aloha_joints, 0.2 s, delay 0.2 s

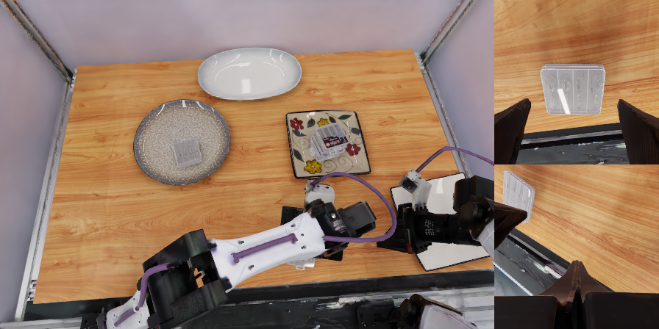R joints -21 72 39 -57 -41 -31, 171 -271 77, 23 60 -76, 24 -79 -56, 0. L joints -69 127 102 -58 -13 -59, 167 -99 40, 24 -3 -97, -15 -99 -1, 86. Camera 50 43 795, 40 -1 -91, -2 -100 0
[-1.200, 2.210, 1.776, -1.017, -0.231, -1.031, 0.98, -0.371, 1.254, 0.682, -1.000, -0.716, -0.544, 0.00]

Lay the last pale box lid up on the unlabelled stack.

[-1.198, 2.239, 1.724, -0.949, -0.231, -1.032, 1.00, -0.371, 1.254, 0.682, -1.000, -0.716, -0.544, 0.00]
